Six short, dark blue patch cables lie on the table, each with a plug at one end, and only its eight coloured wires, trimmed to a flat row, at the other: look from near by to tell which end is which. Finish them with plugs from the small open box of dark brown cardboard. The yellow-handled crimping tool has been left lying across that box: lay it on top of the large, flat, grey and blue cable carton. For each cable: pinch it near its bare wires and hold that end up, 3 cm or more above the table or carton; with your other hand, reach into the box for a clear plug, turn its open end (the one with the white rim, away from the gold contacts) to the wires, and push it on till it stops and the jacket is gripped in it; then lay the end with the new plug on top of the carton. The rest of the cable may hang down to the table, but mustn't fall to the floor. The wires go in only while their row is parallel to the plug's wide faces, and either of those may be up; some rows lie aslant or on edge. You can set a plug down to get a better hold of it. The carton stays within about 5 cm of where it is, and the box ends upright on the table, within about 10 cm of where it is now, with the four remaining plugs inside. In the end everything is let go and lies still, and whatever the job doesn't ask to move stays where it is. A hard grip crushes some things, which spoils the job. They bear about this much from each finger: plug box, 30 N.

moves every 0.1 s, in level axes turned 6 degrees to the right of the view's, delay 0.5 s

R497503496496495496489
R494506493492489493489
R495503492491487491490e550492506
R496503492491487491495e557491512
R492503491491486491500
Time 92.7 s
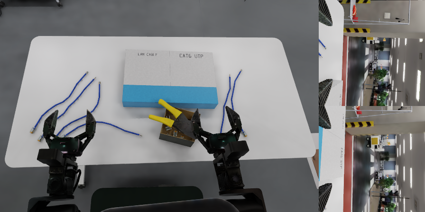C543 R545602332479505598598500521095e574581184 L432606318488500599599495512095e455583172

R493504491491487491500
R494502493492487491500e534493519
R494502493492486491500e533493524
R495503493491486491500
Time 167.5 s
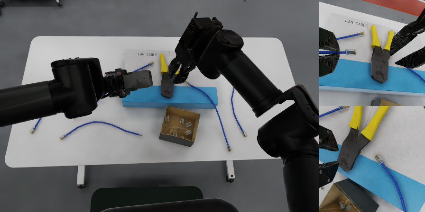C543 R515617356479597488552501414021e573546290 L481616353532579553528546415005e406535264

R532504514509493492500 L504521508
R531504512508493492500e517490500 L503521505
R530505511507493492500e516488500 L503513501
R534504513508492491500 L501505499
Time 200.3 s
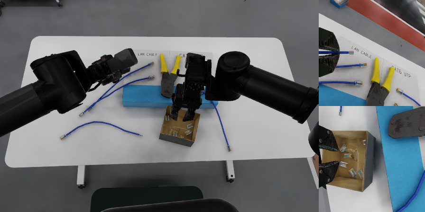C543 R523623317499599483600500494020e592535289 L470609365528567569552550430005e403545256

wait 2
R500511497500499500500
R500522495500497500500
R502532492
R501536493
R501536493
R501534493
R501524495
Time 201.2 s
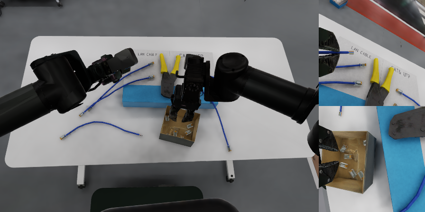C543 R522626316499599483600500496020e592537288 L470609365528567569552550431005e403545256

R501515496
R500510498
R501511498
R501508499500500500480
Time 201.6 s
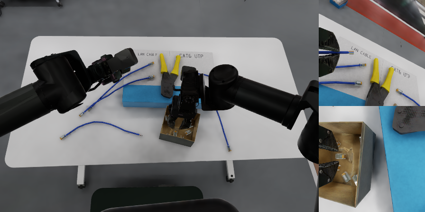C543 R522640314499599483600500496020e589542288 L470609365528567569552550431005e403545256

R501504499500500500480e501506497
R501501500500500500486
R501501500500501500489
R501501500500500500489
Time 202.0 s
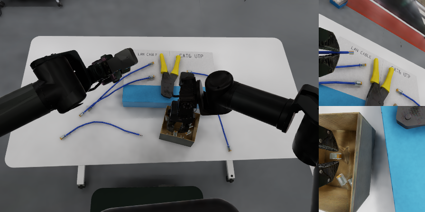C543 R522645313500598483600500496020e588544287 L470609365528567569552550431005e403545256

R501501500500500500489
hold
hold
R501486503
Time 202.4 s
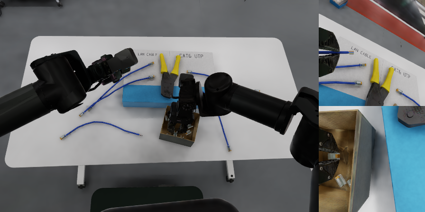C543 R522645312499598483600500496012e588545287 L470609365528567569552550431005e403545256

R501471505
R498467507
R497466507
R498464506
R498466507
R494470513501503503490
R490470519502506504490
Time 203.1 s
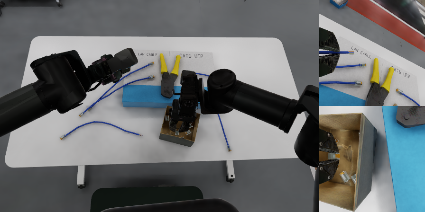C543 R523638314500598483600499496012e590543287 L470609365528567569552550431005e403545256

R491475518502505503490
R488485523503507504490
R483492529503510506490
R481493530503511507490
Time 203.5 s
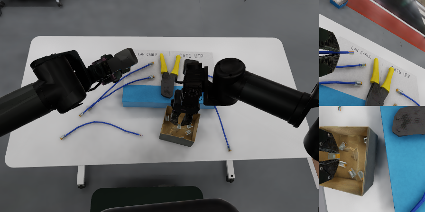C543 R523626316499598482600501495012e592538288 L470609365528567569552550431005e403545256

R481493530504511507490
R480493531504512507490
R482493529503511506490
R482493529503510506490e489513500
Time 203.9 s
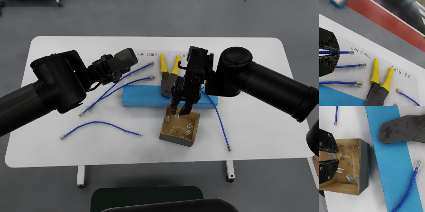C543 R518619326491599487598507484012e591536289 L470609365528567569552550431005e403545256

R480493531503511507490e488516499
R480494527503511508490
R480494528503511507490
R480493530503512507490
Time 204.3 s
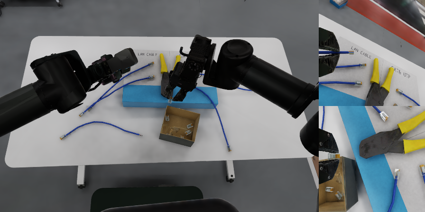C543 R511617338481598494594517469012e588537290 L470609365528567569552550431005e403545256

R481493529503511507490e484511500
R482493529504510507490e483513499
R479494530503512508490
R480493528503511507490
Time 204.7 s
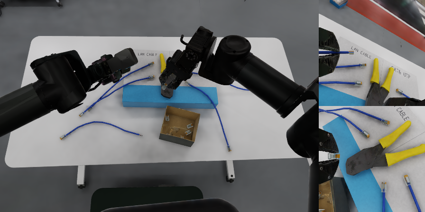C543 R504615350472596502586526456012e583541290 L470609365528567569552550431005e403545256

R482493527503510506490
R483493526503509506490
R485493523503508505490e481503500
R488494519502507504490e483503500
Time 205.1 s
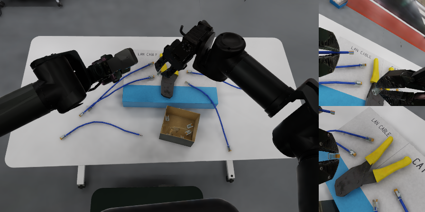C543 R497613363464592513574537444012e577543290 L470609365528567569552550431005e403545256

R490497510500504504490
R490497503501503503490
R488497500501503502490
R486497497501502502490
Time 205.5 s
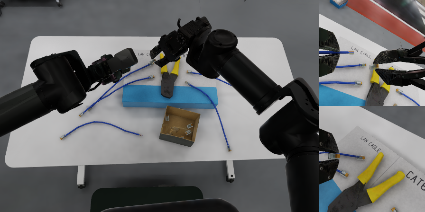C543 R492611373460589522563544437012e571544291 L470609365528567569552550431005e403545256

R488497499501502502490
R489497498
R490497499501502502490
R490497499501502502490
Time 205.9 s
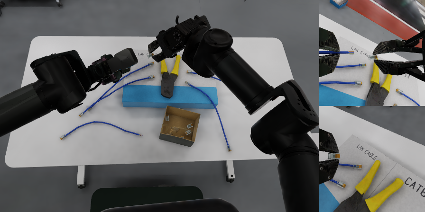C543 R488611376458587525558547433012e567545291 L470609365528567569552550431005e403545256

R491498498
R493497499
R496497500
R498498500
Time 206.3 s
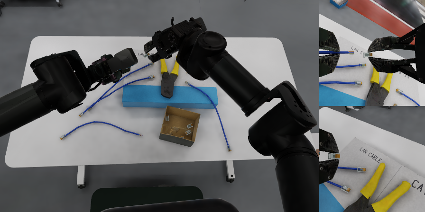C543 R485610376457586528555549432012e566547290 L470609365528567569552550431005e403545256

R499498501
R498498501
R499498500
R499498500
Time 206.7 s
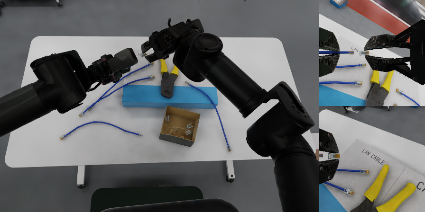C543 R483610375457586528554550432012e566547290 L470609365528567569552550431005e403545256

hold
hold
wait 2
R498500498
R495501496
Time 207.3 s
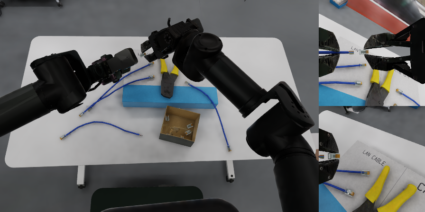C543 R483610375456585528554550432012e566547290 L470609365528567569552550431005e403545256

R494502494
R495503495
R496502496
R496501496
R496501496
R496502496
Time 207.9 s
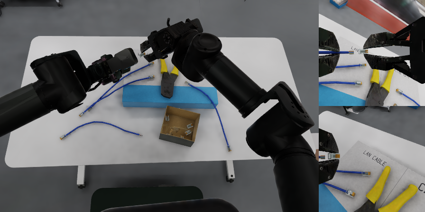C543 R481609374456585529553550432012e565547290 L470609365528567569552550431005e403545256

R497502496
R496502496
R495502495e500497502
R494502495e500497502
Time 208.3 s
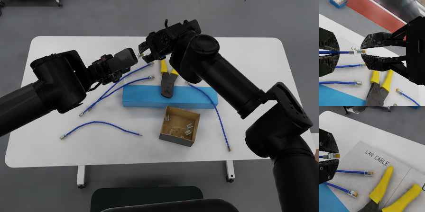C543 R480609373456585529553550432012e565548289 L470609365528567569552550431005e403545256

R495500496502499500490
R495500496503499502490
R495501495504499504490
R495501495504499505490
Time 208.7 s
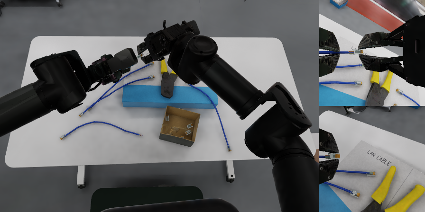C543 R479610372456585528553550432012e565548289 L470609365528567569552550431005e403545256

R495501495497498502490
R495501495491497498490
R494499496491499495490
R492499495492500493490
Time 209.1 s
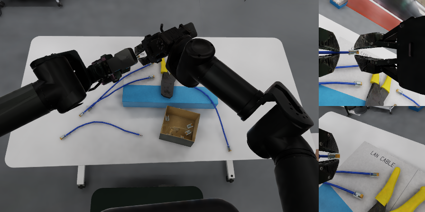C543 R477610371454583531553554434012e566548289 L470609365528566569552550431005e403545256

R491499494499501495490
R490498493506502497490
R489499490506499501490
R489500489503497505490
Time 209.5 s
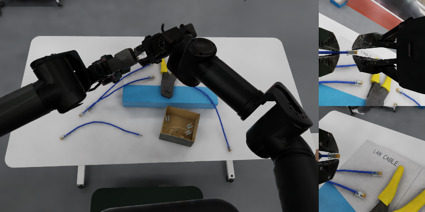C543 R476610370455586524554548431012e565548290 L470609365528567569552549430005e403545256

R489501489500497505490
R487501488498497503490
R485500487498497502490
R484500486498497502490
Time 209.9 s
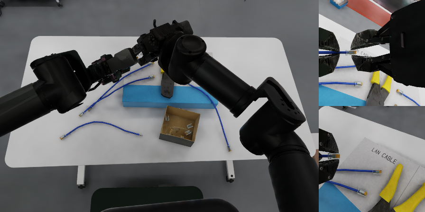C543 R475610370461587529554548431012e562547290 L470609365528567569552550431005e403545256

R483499485499497502490 L502499500
R481499484499496502490 L503499500
R500500500500500500490 L503498501
R500500500 L503498501
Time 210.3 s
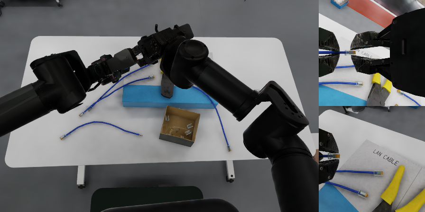C543 R475610369458586530553550431012e564549289 L469609365528567569552550431005e403545256

R498500499 L503498501
R498501497 L503499500
R498501497 L503499500
R498501497500499500514 L503499500
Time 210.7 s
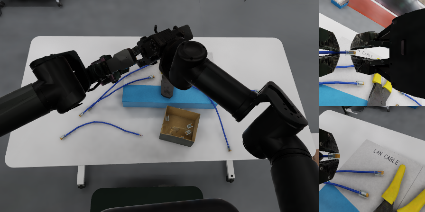C543 R475611369458586530552550431012e564549289 L469609365528567569552550431005e403545256

R497501497500499500510 L502499500
R497501497500499500508 L502499500
L497502499
L497502499
L497501499
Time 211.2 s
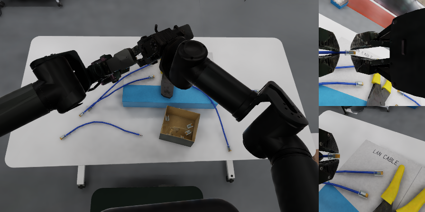C543 R475610370458586530552550431013e564549289 L469609365528567569552550431005e403545256

L498501500
R502499501
R504498501
R509495503
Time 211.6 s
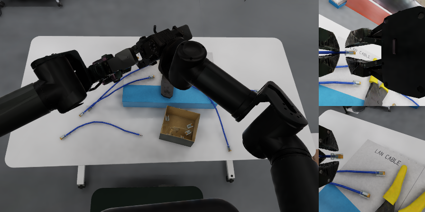C543 R474610369458585530553550431020e564549289 L471608365529566569552550431005e403545256

R514492505
R523489511
R530486515
R523490513
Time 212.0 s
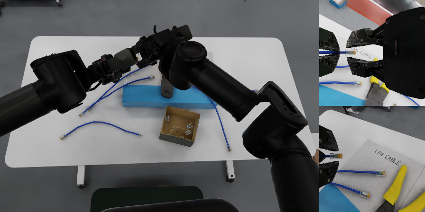C543 R474610369458585530553550431020e565549289 L470608365529566569552550431005e403545256

R523496507500499499500 L508507510498500498497
R526502500499496497500 L517513521495501496497
R531503503499497497500 L518513523495501496497
R524504489499495495500 L515512523496500497497
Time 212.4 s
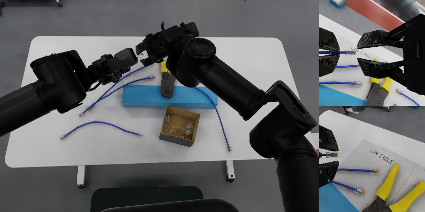C543 R482607372457586529553550432020e569547290 L470609365528566569552550431005e404545257

R520506475498492493500 L516515523495500496497
R516507470499491493500e518509492 L517515523495501496497
R518508471499491493500e518510491 L511516519496500498497
R517508469498491494500 L507518514498500499497
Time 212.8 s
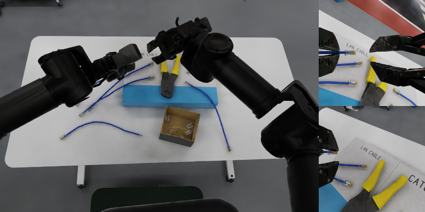C543 R492607373458587527557548433020e575546289 L476613371532569565553544428005e410547262

R517506472498492494500 L506518510498500499497
R517507471498491493500 L504520506
R518508469498490492500 L504520505
R517508470499491493500 L503521503
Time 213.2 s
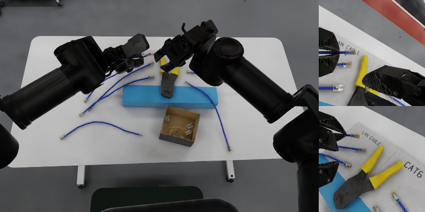C543 R499610362465591520569540440020e583547287 L482619379536571560555536425005e420548268

R517508470499491493500 L501513501
R518509469498491492500 L500505499
R518508471498491493500
R518507471499491493500e516490497
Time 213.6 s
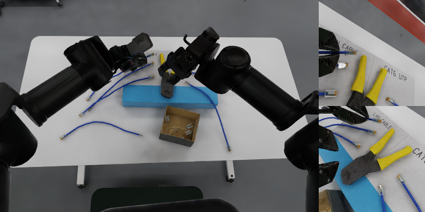C543 R506612349471595513580531448020e590548285 L484625383537572559555535424005e428550271

R519508469499491492500e516488498
R518507470498491493500
R518507470498491493500 L500500500500501500517
R518507471499491493500 L500500500500501500517
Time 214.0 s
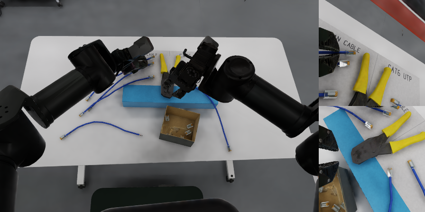C543 R512616337479597508588522458020e596547282 L485629383536572559555534424005e431551271

R515507472499491494500 L498500501500500500514
R510505483499495496500e507487501 L499500500500500500506
R509503487499497497500e506485503
R511502488500497496500
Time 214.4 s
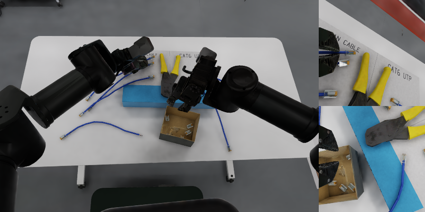C543 R519619325488599503594512470020e601545281 L485629383537572559555534424006e431551271

R509503487500496497500
R507503489500497498500
R506502492500498498500e503489502
R506502493499498498500e502487504
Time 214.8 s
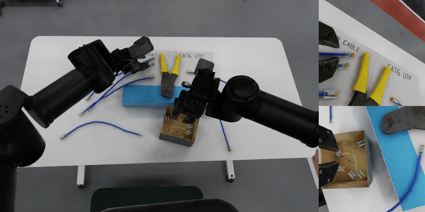C543 R524621316494600501597506478020e604543280 L485629383537572559555534424020e430551271

R506500495
R505501495500499499500
R504501495500498499500
R504501496e500491503
